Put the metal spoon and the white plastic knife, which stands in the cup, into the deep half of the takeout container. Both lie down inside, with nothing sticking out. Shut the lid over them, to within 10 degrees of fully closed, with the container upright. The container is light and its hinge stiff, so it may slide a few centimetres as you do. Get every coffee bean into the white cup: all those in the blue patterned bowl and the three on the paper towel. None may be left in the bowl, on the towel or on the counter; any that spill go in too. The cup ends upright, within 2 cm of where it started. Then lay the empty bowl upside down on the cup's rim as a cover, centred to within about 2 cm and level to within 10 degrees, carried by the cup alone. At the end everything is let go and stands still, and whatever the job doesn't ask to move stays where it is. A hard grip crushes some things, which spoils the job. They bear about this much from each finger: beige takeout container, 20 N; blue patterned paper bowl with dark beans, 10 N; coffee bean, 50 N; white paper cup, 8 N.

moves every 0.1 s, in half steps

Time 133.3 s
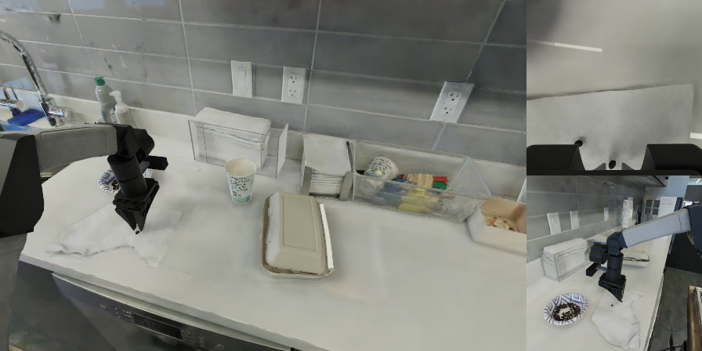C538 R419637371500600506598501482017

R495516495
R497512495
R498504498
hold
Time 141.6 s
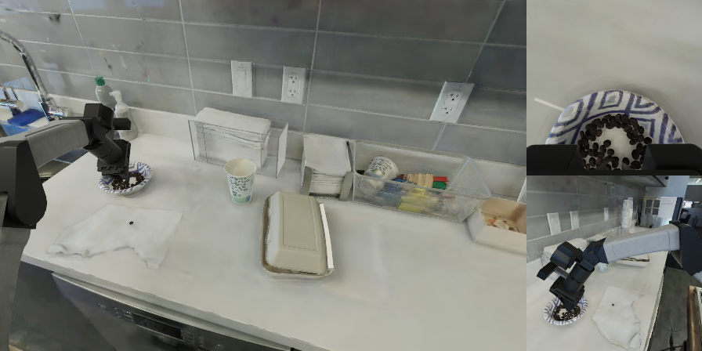C538 R395634417497583556600501505017

R500494502
R499492504
R499488504
R499486506
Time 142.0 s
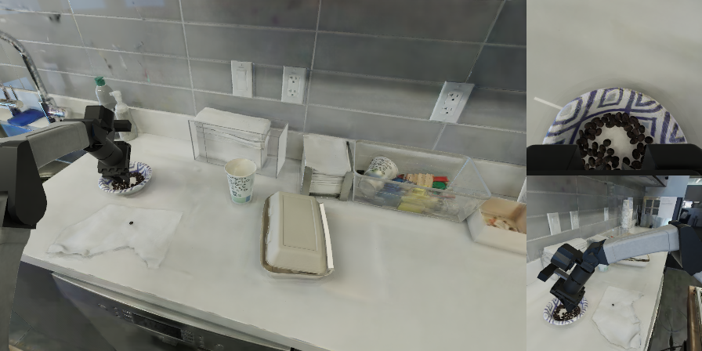C538 R395635417497583556600501505017

R499484504
R499486504
R500488502
R499452490504500501500
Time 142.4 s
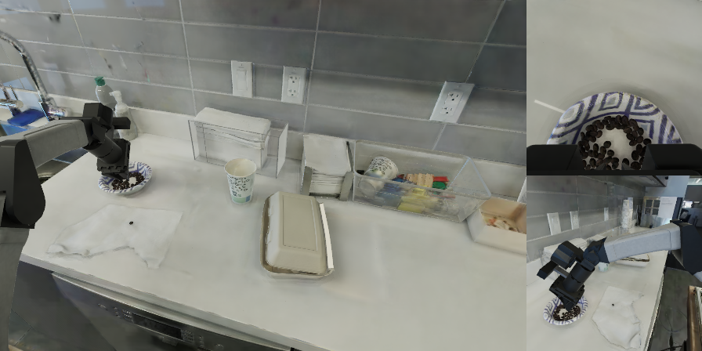C538 R395633418497582558600501505017

R501414478506500499500
R520406460508498499500
R539412449510496501500
R560460417498498500500
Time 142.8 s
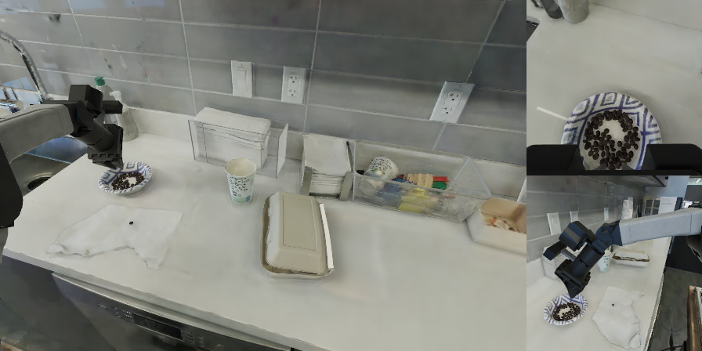C538 R398617411496578563600501504017

R570504399488500498500
R564548390464506499500
R547566389445510501500
R530564401435510501500
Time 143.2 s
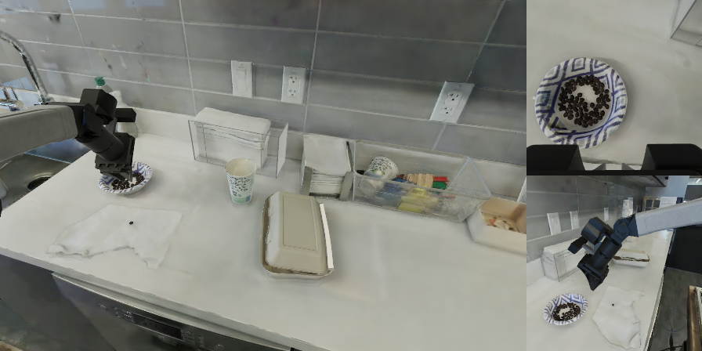C538 R409618396500585553600501498017

R518560396425512502500
R515562407427512502500
R515568405427512504500
R513564417437510503500
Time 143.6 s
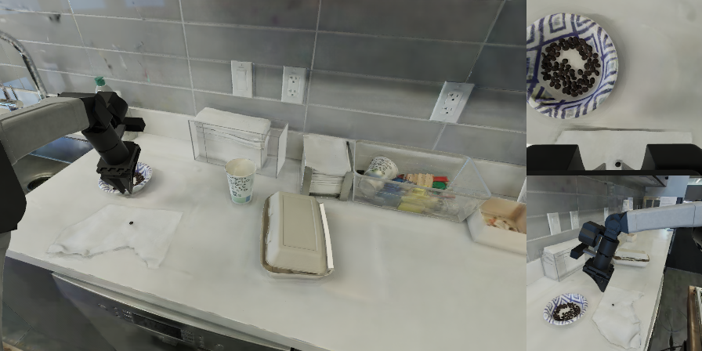C538 R411621387500595530600502493017

R511554435449508501500
R497548449462504501500
R483546459470498500500
R484542470476498501500
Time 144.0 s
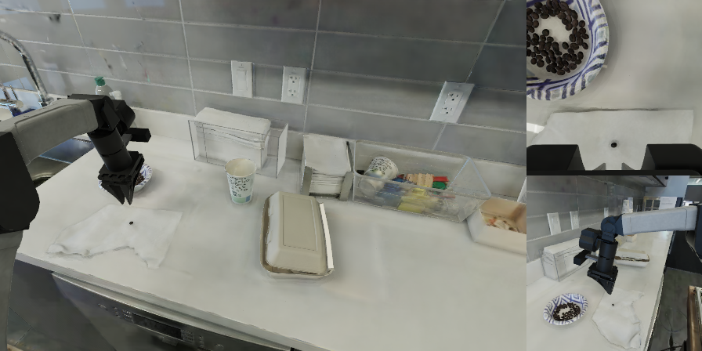C538 R412623381500599517600501490017

R491542479480498499500
R490540483482498500500
R492540485484498500500
R492540485484498500500
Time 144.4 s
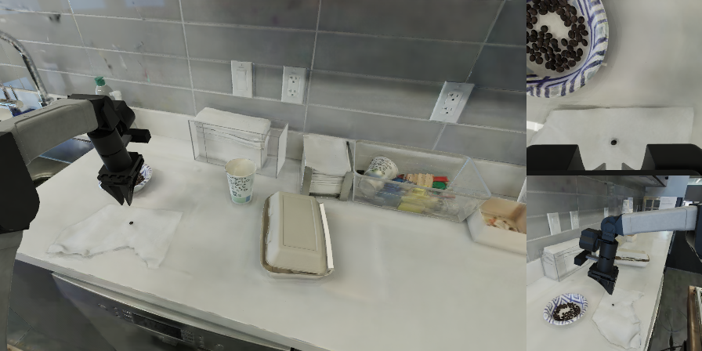C538 R412623380500599516600501490017

R492542485484498500500
R492538487486498500500
R493526489490498501500
R497510494
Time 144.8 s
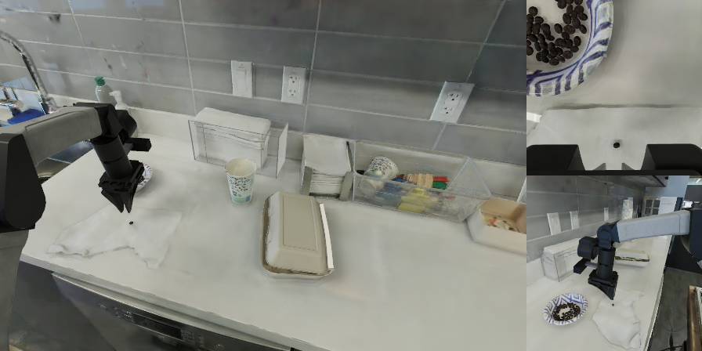C538 R411629379500600509600501491017

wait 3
R502496500
R502496502
R502496502
R502496502
R502496502
R502496502
R502496502
R502496502
R500496502
R500496502
R500496502
R500496502
R500496502
R505500507502502498500
R509504509504504499500
R511512510
R509520509
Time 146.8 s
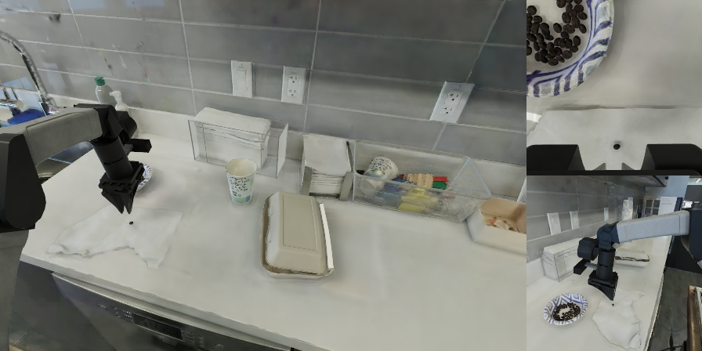C538 R411630379500600510600501491017

R507528505
R509532505
R509532505500502498500
R511532508
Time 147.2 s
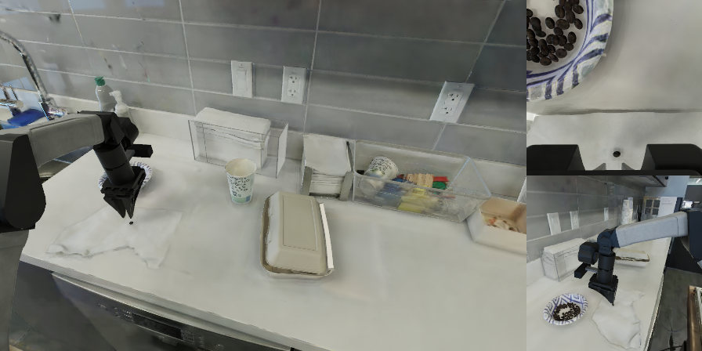C538 R411633379500600509600501491017

R511532508
R512538504498504500500
R512536500
R510532501
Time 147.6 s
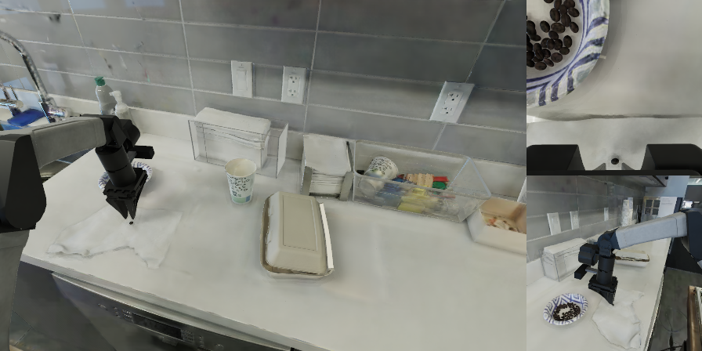C538 R412635379501599511600500491017

R505530497494502499500
R497526492492500499500
R497526492492500499500
R497528492492500501500
R501526490492502501500
R501526492492502501500
R499526492492500501500
R497526492492500501500
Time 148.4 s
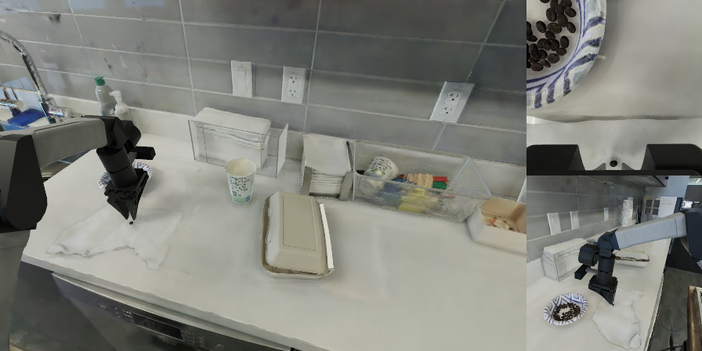C538 R412636379501599510600500490017

R499524492492500501500
R499516494
R501506496
hold
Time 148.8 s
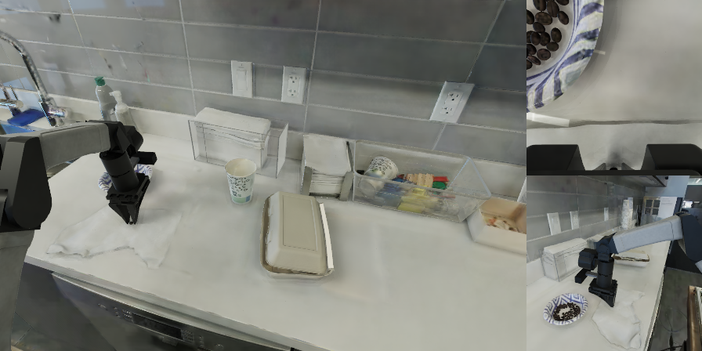C538 R412639379500600508600500490017

hold
hold
hold
hold
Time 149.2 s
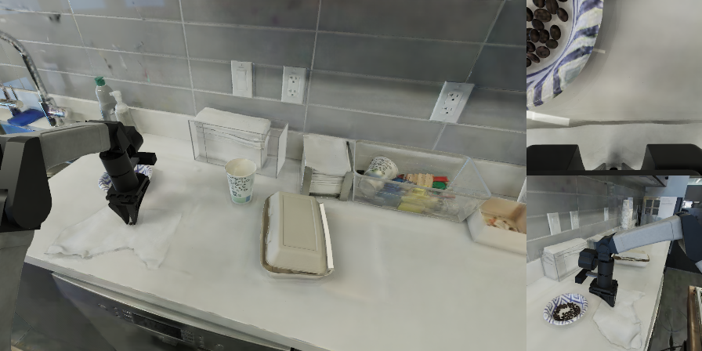C538 R412639378500600507600500490017

hold
R499498504
R499498504
R499498504
R499498504
R499498504
R499498504
R502498502
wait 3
R500498502502500498495
R500498502502500498495
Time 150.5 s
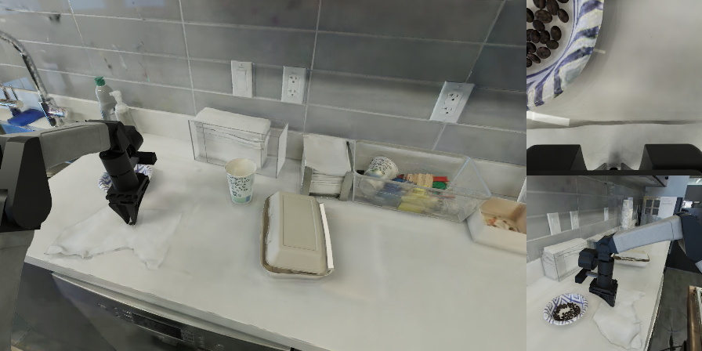C538 R412639378500600507600500490012

R500500502502500500492
R502500500500502500495
R502500500500500500495
R500500500500500500495
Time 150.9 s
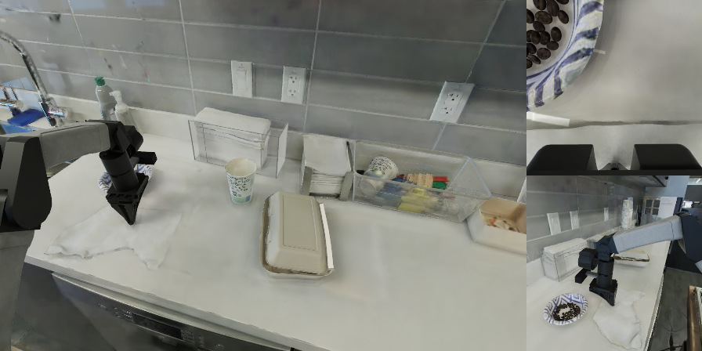C538 R412639378500600507600500490006

R500498500500500500495
R500500500500500500495
R500500500500500500505
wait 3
R500482500
R500466500
R498450500
R498440498
R499444492
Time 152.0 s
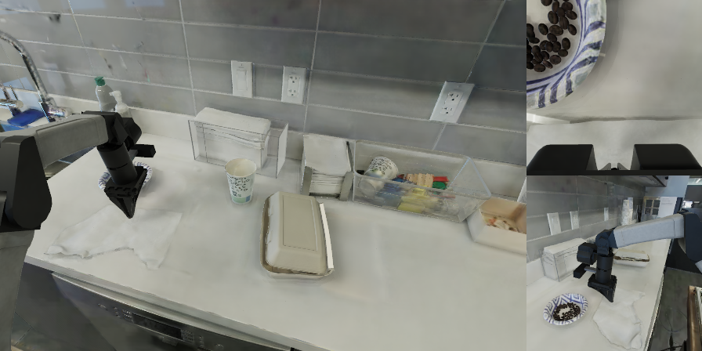C538 R412633380501600509600500490006

R500446488
R500456486
R498466486
R498478486
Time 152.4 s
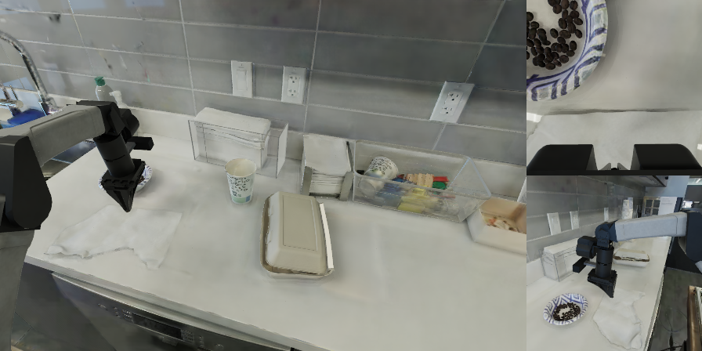C538 R412628380501600508600500490006

R498486488
R499486492
R501486496
R500486498
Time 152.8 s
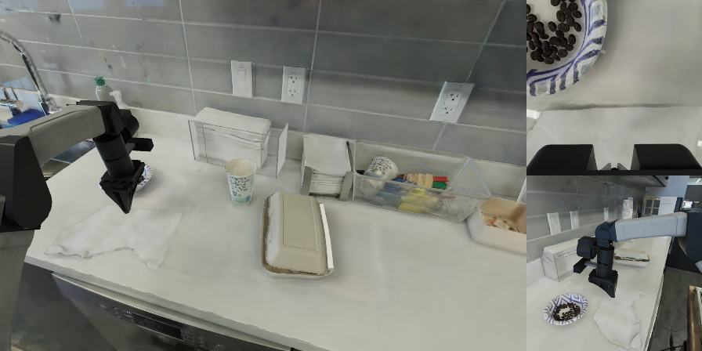C538 R412628378500600507600500490006

R500486498
R500490500
R500492498
R500494500
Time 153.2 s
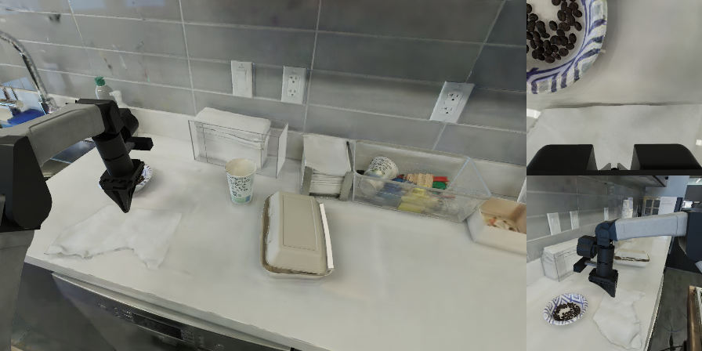C538 R412627378500600506600500490006

R500494502
R500494502
R500494502
R500494502
R500496502
R500496502
R502496502
R502496502
R500496502
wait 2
